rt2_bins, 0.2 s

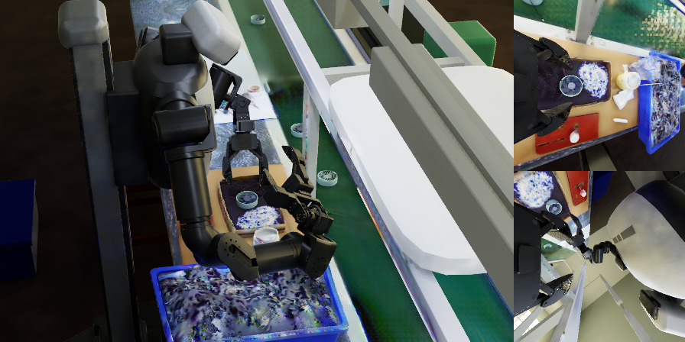R 260 -57 292, -22 96 17, 58 -1 82, 80. L 216 121 76, -2 -50 -87, -100 4 0, 80. Camera -136 -1942 1543, 15 82 -56, 98 -18 0

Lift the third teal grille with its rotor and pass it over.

0 128 128 128 128 128 128 33 128 128 117 128 128 128 35
